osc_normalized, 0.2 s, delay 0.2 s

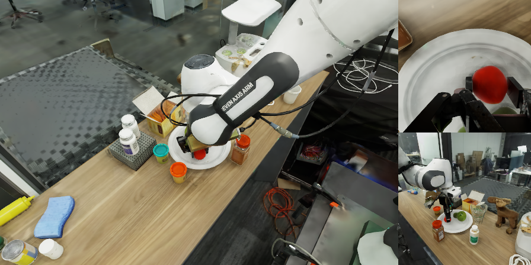R 577 62 26, 0 -1 -100, 50 86 -1, 42. Camera 285 415 644, 42 -51 -75, -77 -64 0

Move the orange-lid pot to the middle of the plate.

[-0.004, 0.001, 0.082, 0.000, 0.000, 0.000, -0.79]
